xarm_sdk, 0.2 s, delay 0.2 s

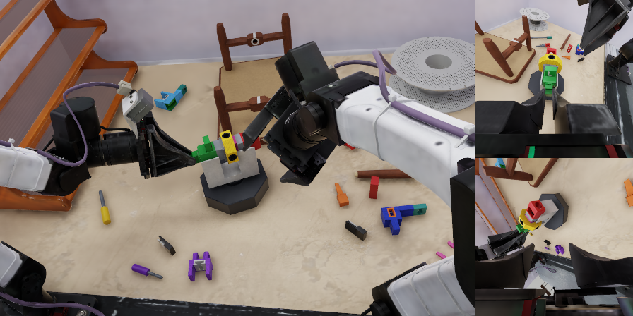R 237 -94 158, 47 42 -77, -32 -73 -60, 77. L 272 64 130, 37 -91 -21, -90 -40 14, 16. Camera -250 -196 701, 65 21 -73, 14 -98 -16
right.set_servo_cartesian([237.5, -93.7, 158.1, -142.4, -12.1, -32.9])
right.set_gripper_position(739)
left.set_servo_cartesian([271.8, 63.9, 130.0, 145.2, -75.3, -32.2])
left.set_gripper_position(151)

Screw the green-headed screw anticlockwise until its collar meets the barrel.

right.set_servo_cartesian([237.3, -93.8, 157.8, -142.4, -12.1, -32.9])
right.set_gripper_position(735)
left.set_servo_cartesian([271.2, 65.4, 131.0, 145.2, -75.3, -32.2])
left.set_gripper_position(431)
